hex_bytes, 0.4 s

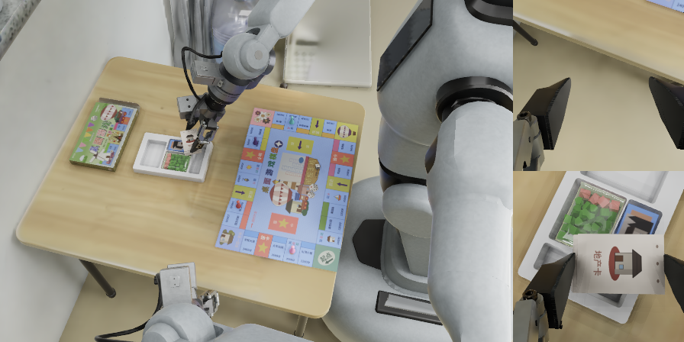R -170 1041 721, -48 87 -12, -23 0 97, 64. L -131 958 303, -7 87 49, 99 0 13, 62. Camera 1101, -1 86 52, 100 1 0

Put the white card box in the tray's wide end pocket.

9B08358FA7078019AE78C80080080080080080060B
